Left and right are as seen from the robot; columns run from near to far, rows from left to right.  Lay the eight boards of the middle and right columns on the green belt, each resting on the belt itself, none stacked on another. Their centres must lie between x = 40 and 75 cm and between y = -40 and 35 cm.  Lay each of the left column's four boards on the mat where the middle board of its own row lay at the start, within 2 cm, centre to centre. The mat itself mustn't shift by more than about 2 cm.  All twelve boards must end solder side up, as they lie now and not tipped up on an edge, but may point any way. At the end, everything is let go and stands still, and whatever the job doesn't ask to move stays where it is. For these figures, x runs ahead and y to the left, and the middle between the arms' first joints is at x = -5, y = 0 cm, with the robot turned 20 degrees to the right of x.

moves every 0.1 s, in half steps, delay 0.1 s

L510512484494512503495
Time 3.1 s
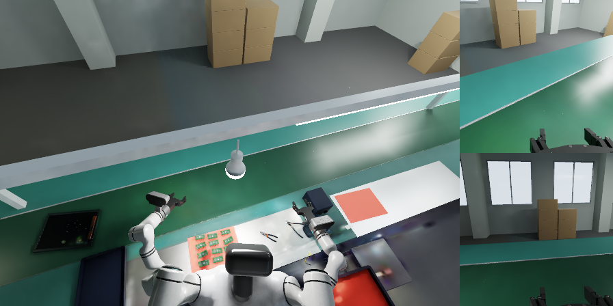C552 R601759375477528593597500524065e590749258 L440758377525558578596497472065e437746280

L520524469489524506495
L531542445481542509487
L539552428476556513489
L539556420474560518484
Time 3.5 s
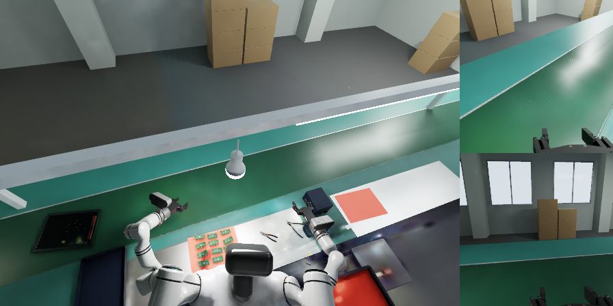C552 R601759375477528593597500524065e590749258 L447766367541569560584498446052e431743281

L542554422477560521489
L542554422481560523492
L542554424483560525500
L542556424485558526500
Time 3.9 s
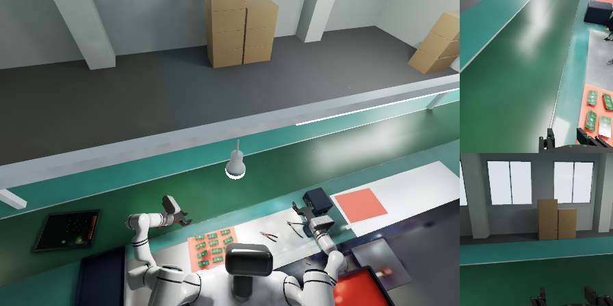C552 R601759375477528593597500524065e590749258 L457779349547584526549499413040e425739284

L542556424488558528500
L535548435491552525500e489490508
L531540445495544523500e488490504
L513520474500522512500
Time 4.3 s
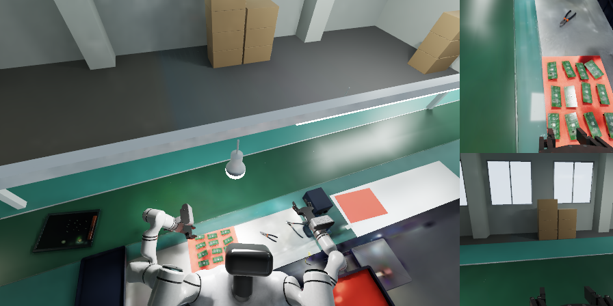C552 R601759375477528593597500524065e590749258 L464789336538592506517499402040e424738286

L503504495501506504500
hold
hold
hold
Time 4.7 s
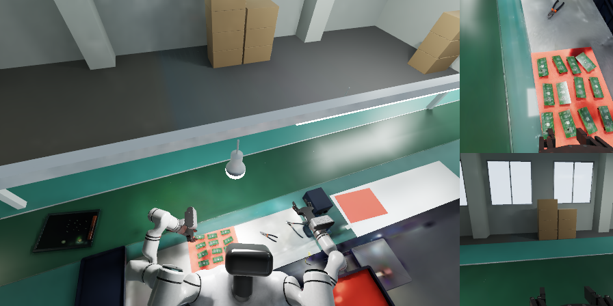C552 R601759375477528593597500524065e590749258 L464789336537593506516500401040e425738287

hold
L521510507
L544518514500498500500
L589532528502496498500
L616546536502494498500
L635550540502494498500
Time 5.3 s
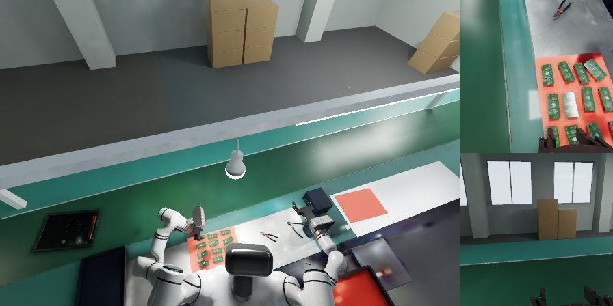C552 R601759375477528593597500524065e590749258 L481797342536593507521500402040e434741291

L635550540500494498500
L609536531500496498500e551502535
L582526523e528494530
L538514515
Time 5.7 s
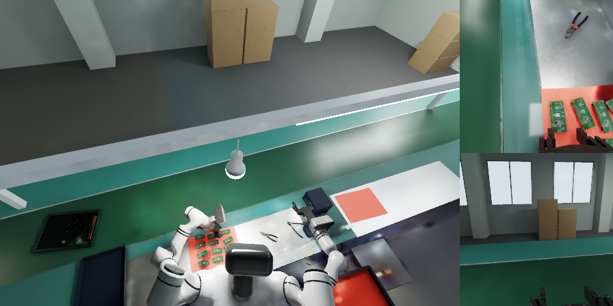C552 R601759375477528593597500524065e590749258 L500804347536593508524499403040e444743296

L513504504
hold
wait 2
L504510501500498500500
L508520501
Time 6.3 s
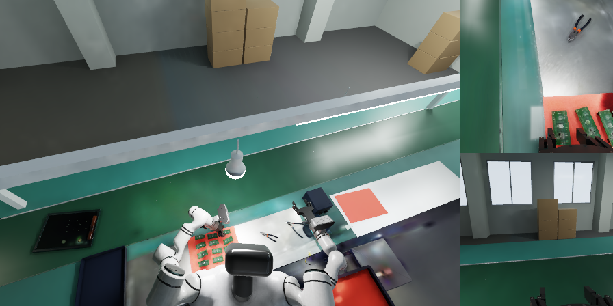C552 R601759375477528593597500524065e590749258 L501805348536593509524500403040e445743298

L510522501
L510522501e486494504
L510520503e481490509
L505518505
